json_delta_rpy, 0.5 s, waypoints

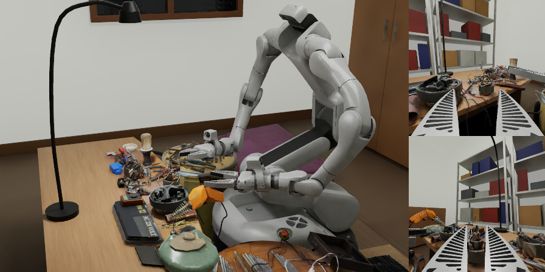R 474 -45 112, 80 57 19, 58 -82 0, 37. L 434 147 84, 82 -57 -7, -57 -82 -1, 89. Camera 1014 1693 864, -32 -88 -34, -94 34 0

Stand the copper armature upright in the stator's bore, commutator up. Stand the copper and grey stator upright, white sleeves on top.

{"done": true}
